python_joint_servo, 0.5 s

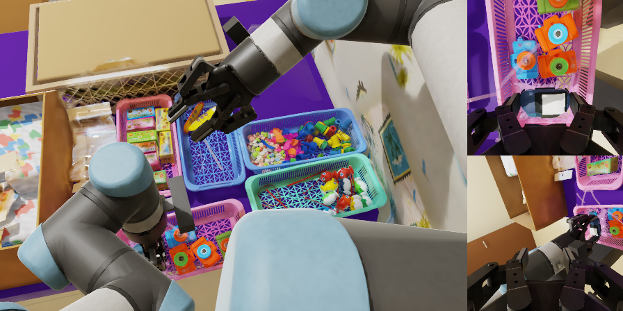R joints -193 -91 106 -63 -45 -30, 389 29 297, -31 79 -53, -17 -59 -79, 46. L joints -223 -107 150 -133 -90 37, 285 117 62, 0 0 -100, -98 -17 0, 63. Camera -2 -3 806, 54 -5 -84, -10 -99 0
right.servo_j([-3.366, -1.587, 1.844, -1.094, -0.790, -0.520])
right.gripper.move(0.046)
left.servo_j([-3.890, -1.861, 2.613, -2.321, -1.573, 0.647])
left.gripper.move(0.063)

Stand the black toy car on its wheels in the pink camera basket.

left.servo_j([-3.889, -1.786, 2.645, -2.429, -1.574, 0.646])
left.gripper.move(0.049)
